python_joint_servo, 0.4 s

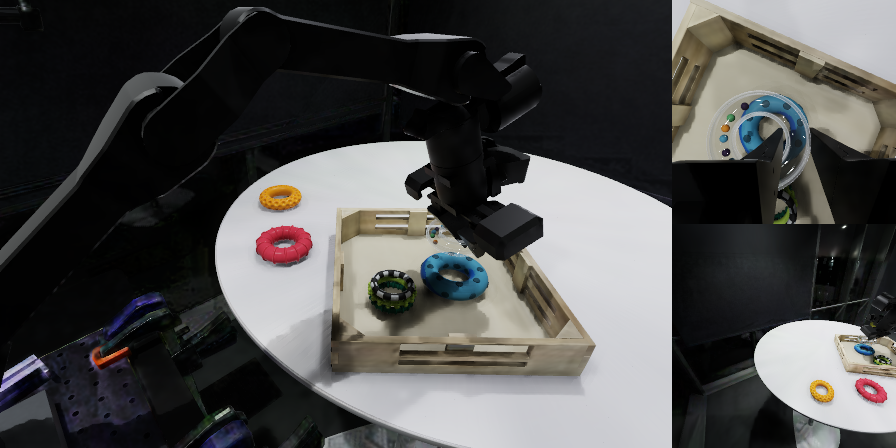R joints -14 142 131 -59 3 6, 542 -148 86, 33 -14 -93, -36 -93 2, 19. Camera 132 -323 367, 58 62 -52, 73 -68 -1
arm.servo_j([-0.251, 2.470, 2.292, -1.030, 0.053, 0.102])
arm.gripper.move(0.019)

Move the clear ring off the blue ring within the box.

arm.servo_j([-0.120, 2.357, 1.960, -0.841, -0.054, -0.209])
arm.gripper.move(0.007)
